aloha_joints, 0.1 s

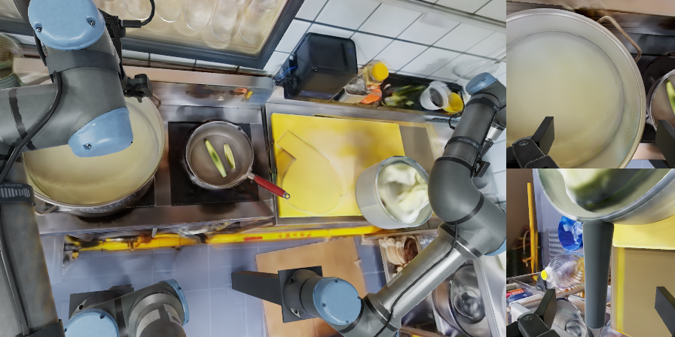R joints -131 -144 -33 -133 73 -122, 353 -892 194, -66 17 -73, 74 0 -67, 87. L joints -76 -80 -96 -84 82 9, 484 250 383, 18 -9 -98, 5 -99 11, 88. Camera 147 190 1036, 26 -32 -91, -9 -95 31
[-1.327, -1.397, -1.682, -1.473, 1.437, 0.154, 1.00, -2.284, -2.521, -0.575, -2.320, 1.270, -2.124, 1.00]

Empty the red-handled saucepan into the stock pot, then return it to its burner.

[-1.600, -1.629, -1.566, -1.467, 1.545, -0.121, 1.00, -2.284, -2.521, -0.575, -2.320, 1.270, -2.124, 1.00]
